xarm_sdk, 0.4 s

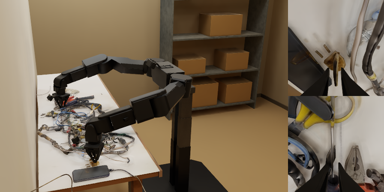R 728 -294 19, 2 1 -100, 62 -79 0, 17. L 626 440 31, -1 -1 -100, -49 -87 1, 21. Base. Camera 795 1706 798, -28 -90 -34, -95 30 0
right.set_servo_cartesian([728.0, -294.4, 18.7, 179.9, -1.0, 38.2])
right.set_gripper_position(143)
left.set_servo_cartesian([625.7, 439.6, 31.3, 179.4, 0.4, -29.3])
left.set_gripper_position(176)
base.move(0.0, 0.0, 0.0)

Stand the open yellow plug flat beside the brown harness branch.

right.set_servo_cartesian([728.0, -293.6, 18.7, 179.9, -1.0, 38.4])
right.set_gripper_position(0)
left.set_gripper_position(0)
base.move(-0.1, 0.0, 0.0)
